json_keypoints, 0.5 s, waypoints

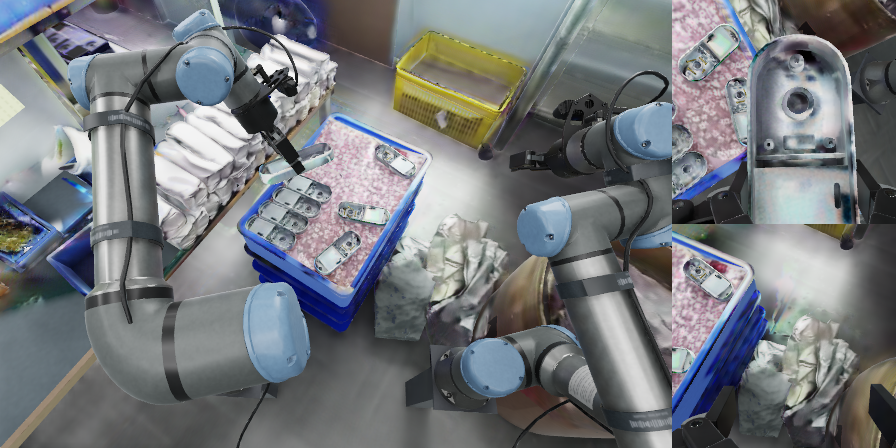R 377 -369 424, 48 0 -88, -2 -100 -1, 87. L 360 150 416, -20 -49 -85, -75 -48 45, 66. Camera -136 39 1046, 49 2 -87, 6 -100 1
{"right": {"points": [319.2, -368.9, 528.7, 378.1, -315.9, 423.9, 376.1, -423.1, 423.3]}, "left": {"points": [383.6, 208.0, 517.9, 327.4, 128.9, 435.1, 392.4, 170.6, 396.3]}}

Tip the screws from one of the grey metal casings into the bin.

{"left": {"points": [539.4, 137.6, 387.5, 491.8, 86.2, 286.0, 545.5, 95.4, 271.8]}}
